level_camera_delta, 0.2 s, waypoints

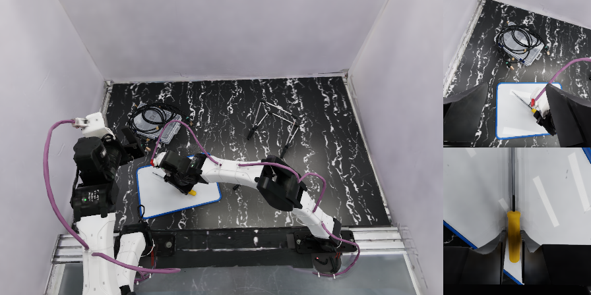R -160 943 377, -44 88 20, 46 3 89, 19. L -304 679 408, -12 37 92, 96 -18 20, 88. Camera 968, -2 87 50, 100 2 0

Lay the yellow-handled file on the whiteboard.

R498502505503502501481
